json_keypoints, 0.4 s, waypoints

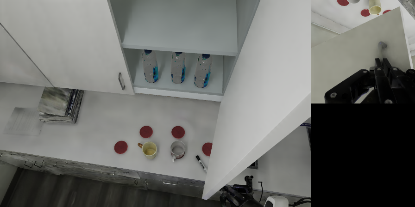R 274 -170 602, 62 49 -62, -61 80 2, 9. Camera 148 -2 1408, 49 8 -87, 4 -100 -7
{"arm": {"points": [200.4, -228.4, 676.2, 283.0, -181.5, 601.5, 265.7, -158.8, 602.1]}}

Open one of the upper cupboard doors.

{"arm": {"points": [202.5, -241.3, 677.8, 282.4, -189.9, 603.8, 269.7, -174.1, 603.8]}}
